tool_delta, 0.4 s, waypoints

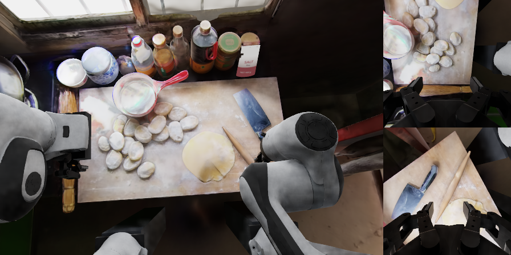R 215 716 85, 2 100 1, -47 2 -88, 54. L -273 588 75, 3 100 -1, 10 -1 -100, 85. Camera 908, 0 98 22, 100 0 0

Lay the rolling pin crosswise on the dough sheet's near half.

R496511558497501529500
